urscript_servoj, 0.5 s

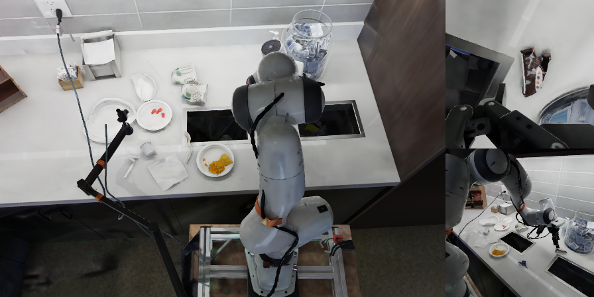R joints 18 32 -24 -115 -15 156 74, 650 -100 65, 17 -33 -93, 89 46 0, 88. Camera -231 168 1257, 45 0 -89, 1 -100 0
servoj([0.3157, 0.5581, -0.4230, -2.0020, -0.2673, 2.7224, 1.2956])
rq_move(1)

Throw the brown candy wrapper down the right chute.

servoj([0.3286, 0.5754, -0.4347, -1.9876, -0.2657, 2.7221, 1.3056])
rq_move(0)
